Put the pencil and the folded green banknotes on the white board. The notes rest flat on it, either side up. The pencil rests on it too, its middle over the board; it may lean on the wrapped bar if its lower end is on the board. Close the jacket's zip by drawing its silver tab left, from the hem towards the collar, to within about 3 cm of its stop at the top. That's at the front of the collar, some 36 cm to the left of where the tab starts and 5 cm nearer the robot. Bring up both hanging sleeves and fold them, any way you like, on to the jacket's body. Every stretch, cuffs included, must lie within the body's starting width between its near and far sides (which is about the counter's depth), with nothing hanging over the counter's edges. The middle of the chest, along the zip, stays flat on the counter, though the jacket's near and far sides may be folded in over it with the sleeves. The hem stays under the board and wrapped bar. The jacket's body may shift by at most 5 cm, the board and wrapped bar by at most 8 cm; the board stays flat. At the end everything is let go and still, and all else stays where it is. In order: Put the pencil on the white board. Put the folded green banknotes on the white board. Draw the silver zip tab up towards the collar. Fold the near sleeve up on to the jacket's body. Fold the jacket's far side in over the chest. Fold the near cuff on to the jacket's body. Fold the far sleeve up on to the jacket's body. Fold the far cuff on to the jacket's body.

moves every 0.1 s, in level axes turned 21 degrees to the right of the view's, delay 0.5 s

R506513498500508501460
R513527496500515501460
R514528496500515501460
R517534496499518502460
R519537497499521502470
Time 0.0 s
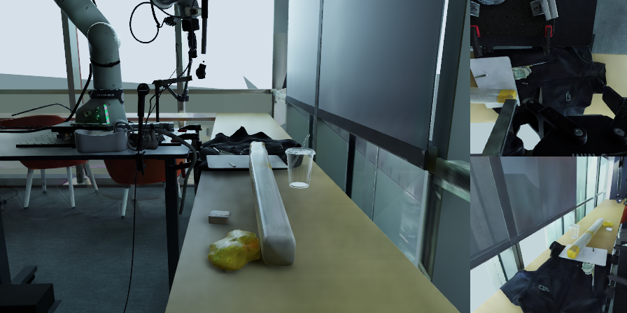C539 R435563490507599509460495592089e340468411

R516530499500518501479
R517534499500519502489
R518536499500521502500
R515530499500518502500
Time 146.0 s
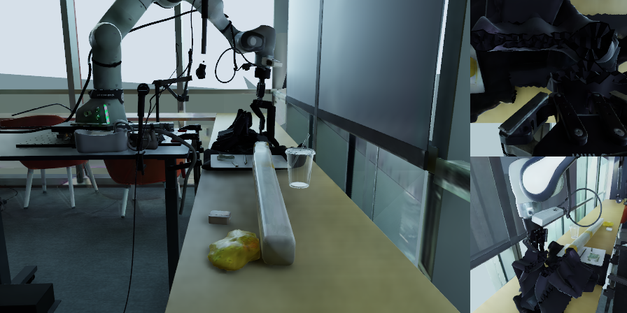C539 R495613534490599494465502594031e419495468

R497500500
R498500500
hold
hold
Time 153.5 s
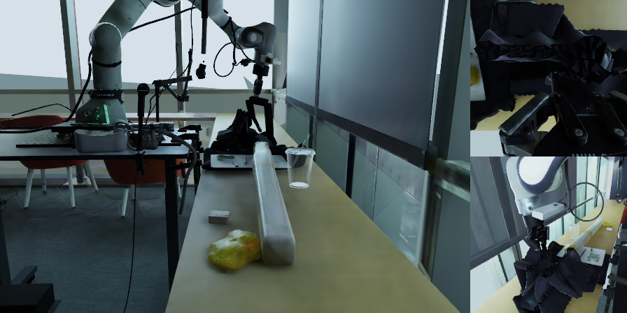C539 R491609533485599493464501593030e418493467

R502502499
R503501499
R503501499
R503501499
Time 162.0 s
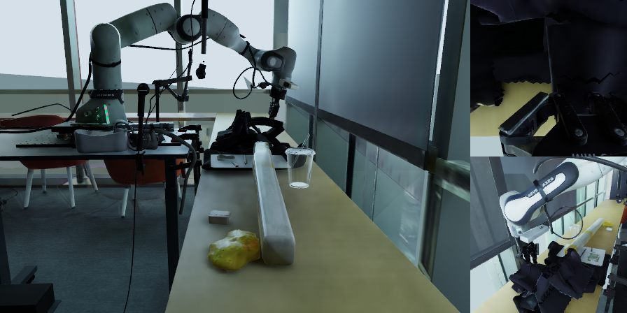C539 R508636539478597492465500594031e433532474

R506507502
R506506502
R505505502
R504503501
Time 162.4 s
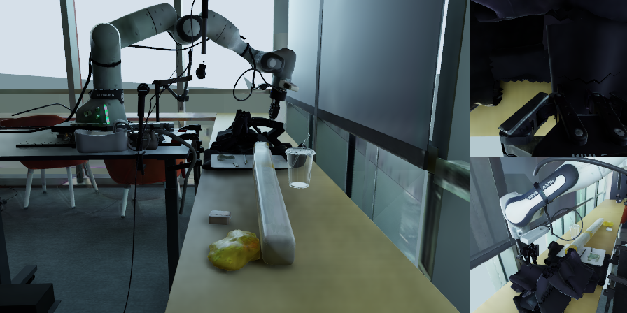C539 R509637539479597492465500594031e433533474

R503501501
hold
hold
hold
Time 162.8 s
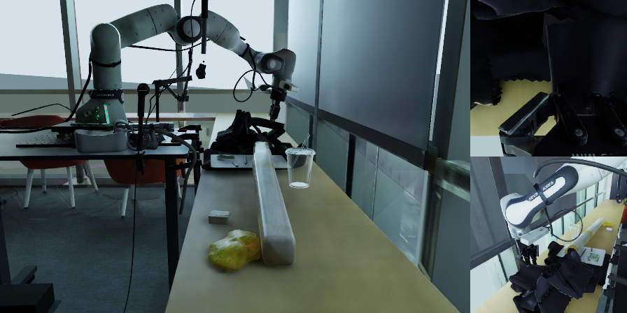C539 R510638539480598492465500594031e433534474

R498499499
R497499499
R497499499
R497499499
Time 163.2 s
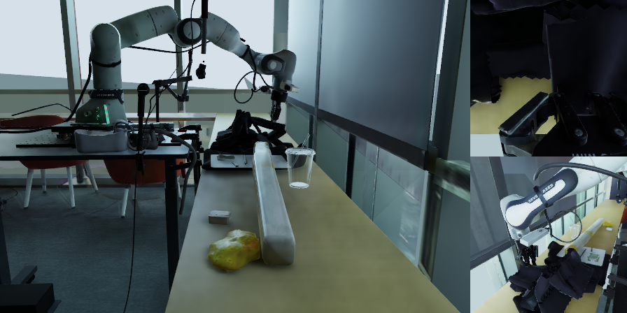C539 R511639540481598493465500594031e433536474

R497499499
R497499499
R498499499
R498499499
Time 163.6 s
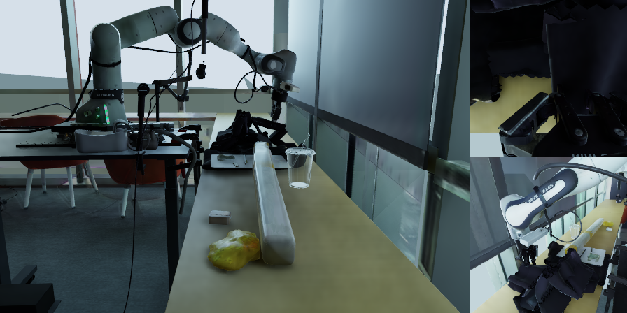C539 R511639540481598493465500594031e433536475

R498499499
hold
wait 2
R497493499499501502490
R495486498499501504490
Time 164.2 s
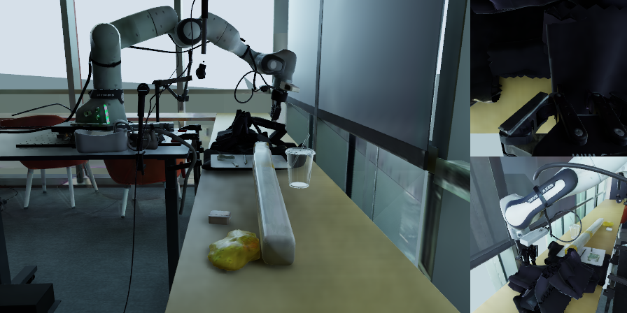C539 R511639540481598492465500594031e433536475

R494481498498501505490
R495479498498501505490
R495480498499501506490
R496482498499501506490
R496487498499501507490
R495491497498501507490
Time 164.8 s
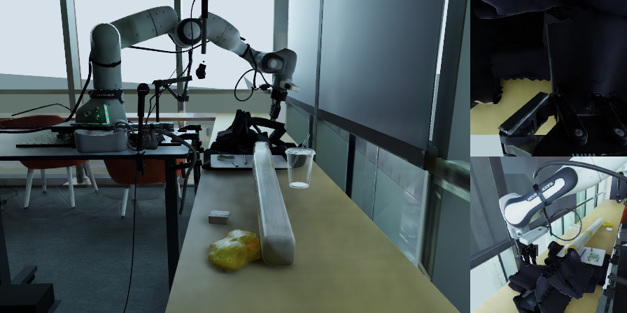C539 R509637539478597491465501594031e433536475

R499500499499502505490
R503506500
R505508501
R505508501
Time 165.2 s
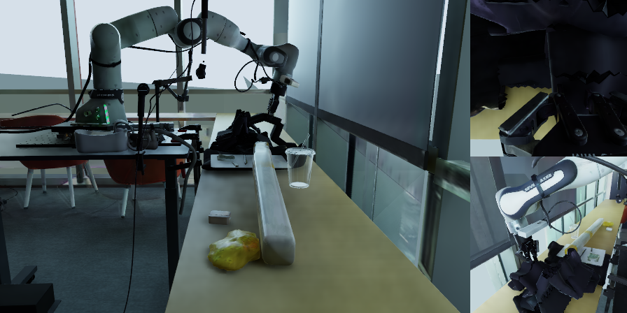C539 R505629538470595487464501593031e433538474

R505506501
R505504501
R505501501
R504499501
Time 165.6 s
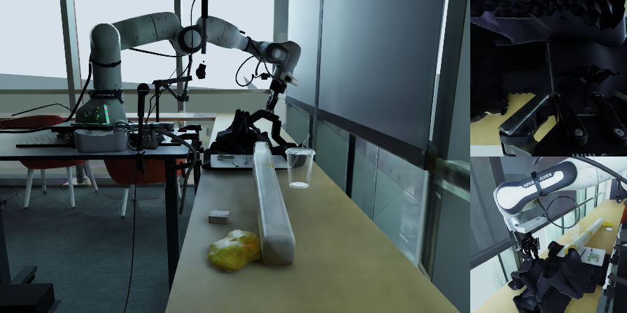C539 R504627537467593486464501593030e434544474

R503497500
R502497500
R502498500
R501498500
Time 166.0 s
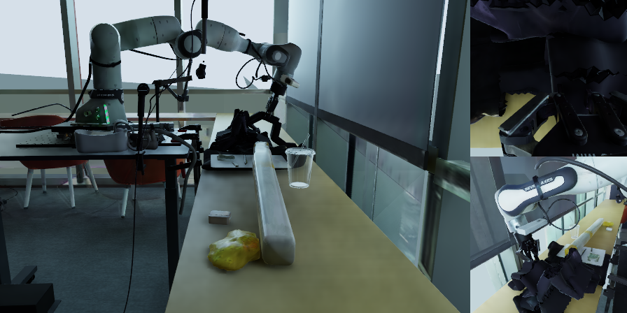C539 R504629537466593487465500594030e434549473

hold
hold
hold
R503497503500500497490
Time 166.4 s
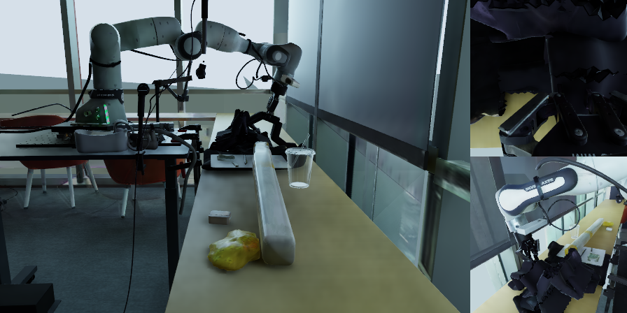C539 R505629538466593488466500594030e435550473

R503496502501500495490
R500495499502500493490e493414501
R498493498504500487490e486383499
R497494498507500481490e476347496
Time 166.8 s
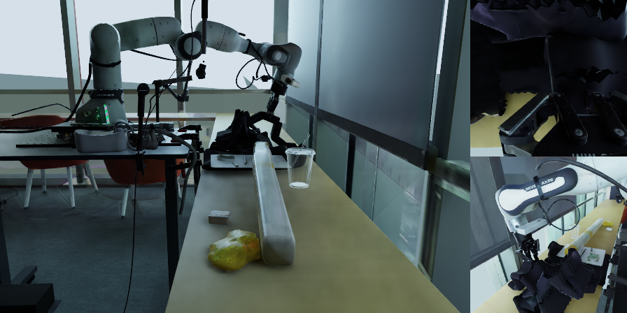C539 R505629538466593488466500594031e434550473

R497494497510500475490e469313492
R497490497514501471490e466286485
R495487496518501466490e465266475
R492484494521501462490e464254465
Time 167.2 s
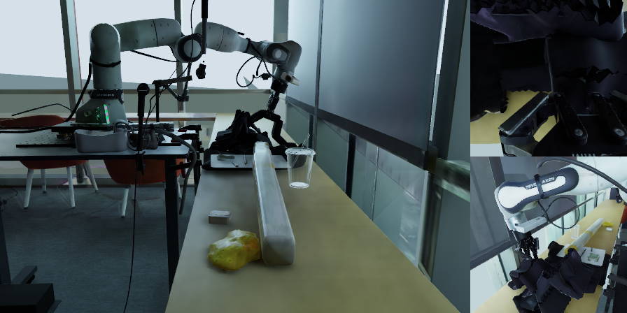C539 R505626538468594488466501594031e433553474

R490482494523500457490e461245457
R489483493523500458490e465247453
R486486492524499460490e470253446
R484489490525499463490e475260441
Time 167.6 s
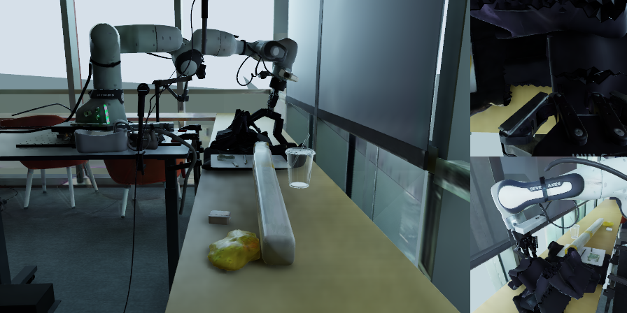C539 R506625539476596485464506593031e427558479

R484491490526499463490e477263439
R485490490526499463490e478263438
R488487490527499463490e479262437
R490484489528499463490e480260436
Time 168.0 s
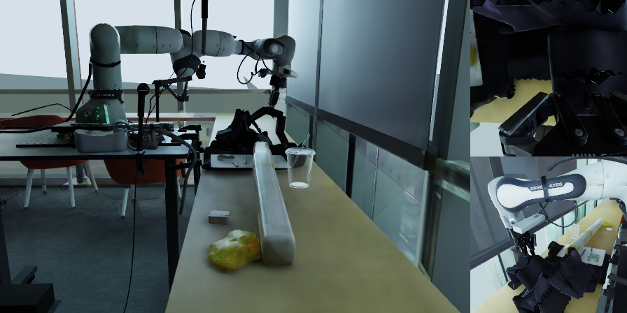C539 R508622540481597483465510593031e423555484

R491482489528499463490e481259436
R491482489528499463490e481259436
R491482489528499463490e481259436
R491482489528499463490e482259435
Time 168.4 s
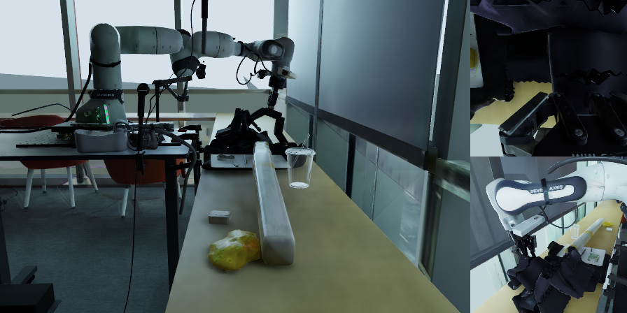C539 R506624540482596480465512593031e422555485

R492482488528499463490e482259435
R492482488528499463490e482259435
R492483488528499463490e482259435
R505495500504500503490
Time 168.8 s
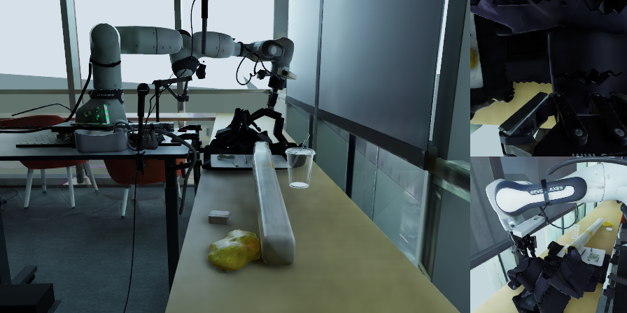C539 R506624540482596480465512593031e421555485

R504499499505501506490
R503503498505500509490
R501506499505499511490e548472454
R499506500503499510490
R497504499504498507490
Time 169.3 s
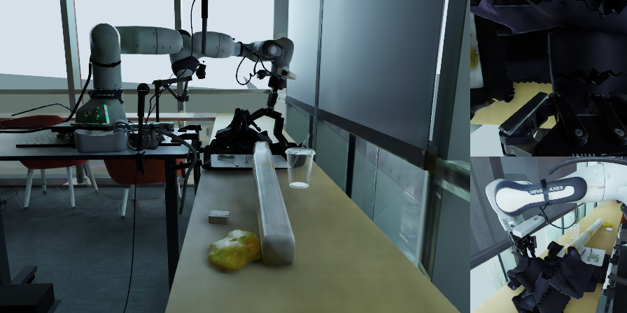C539 R506624540482596480465512593031e422555485

R499501499502496504490
R499499499500495501490
R499498500500495500490
R500497500499495500490
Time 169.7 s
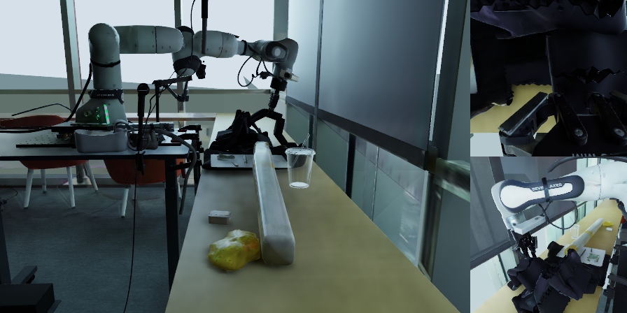C539 R507626539474596487468504595031e427552481

R500497500500495499490
R501497500500495499490
R499497500499495500490
R497500499499495500490
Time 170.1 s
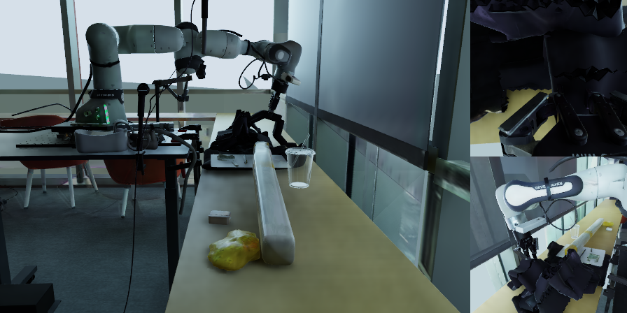C539 R506627539469594491469499595031e432550475

R495502499498496501490
R495504499498497501490
R496504499
R498502499
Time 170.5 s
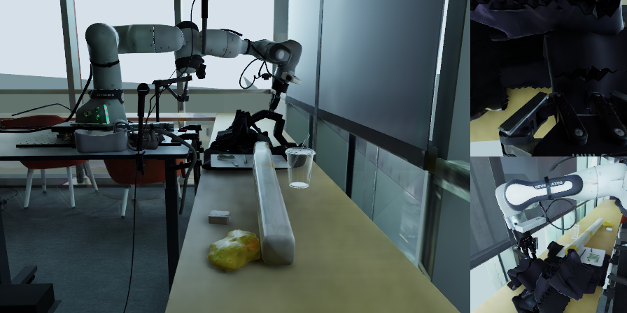C539 R507626539470595491469499595031e433549474

hold
R501498501
R502498501
R501499501
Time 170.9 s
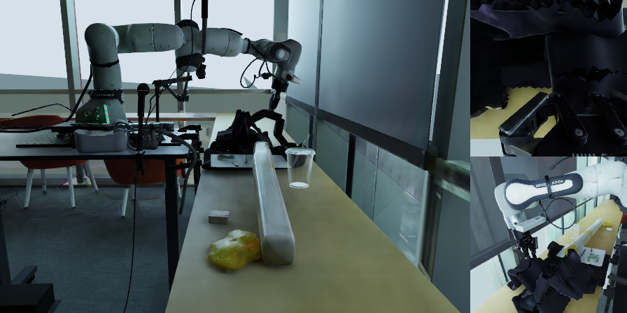C539 R507626539469595489466500594031e435548473

R501500501
hold
hold
R501499501500499499490
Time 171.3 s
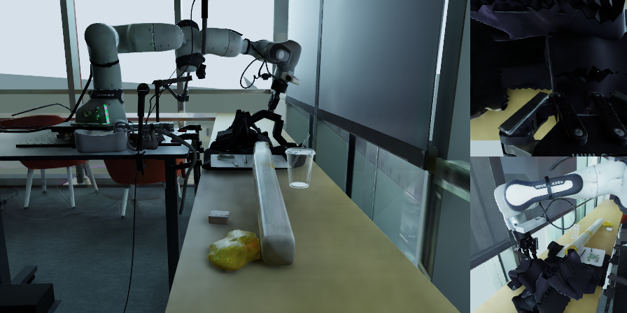C539 R506626539469595489466500594031e435548473

R500499500501500497490
R498498500502500495490e535472443
R497497500504500492490e541465429
R495496500504500490490e545459419
